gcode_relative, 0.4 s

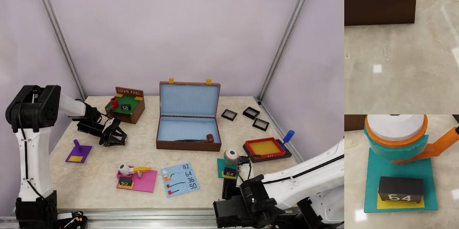R 125 -205 70, 79 -11 -61, -14 -99 0, 59. L 358 249 33, -7 -89 -46, -100 8 -1, 43. Camera -172 28 638, 76 -1 -65, -1 -100 1

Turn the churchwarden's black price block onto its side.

T1 G91 G1 X0.0 Y0.0 Z0.0 A0.0 B0.0 C0.0 S60.2
T2 G91 G1 X0.0 Y-0.1 Z-0.4 A-0.2 B0.0 C0.2 S0.0
